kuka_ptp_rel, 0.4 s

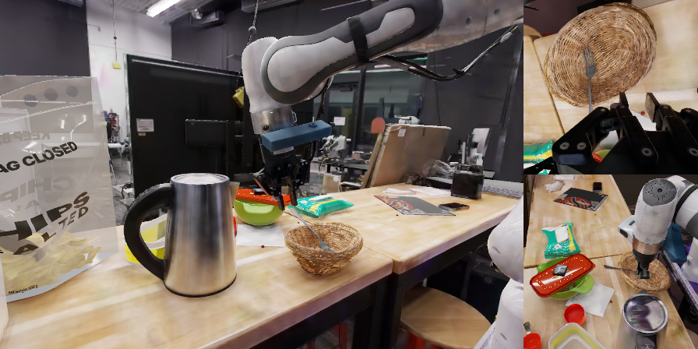R joints -12 -13 41 -120 -2 100 42, 413 204 156, -7 -24 -97, 25 94 -25, 29. Camera -21 618 323, 78 -60 -17, -61 -79 4

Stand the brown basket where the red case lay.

PTP_REL {A1 1.56, A2 0.09, A3 3.81, A4 -0.63, A5 -1.42, A6 -2.15, A7 3.07}
GRIP(30.1)
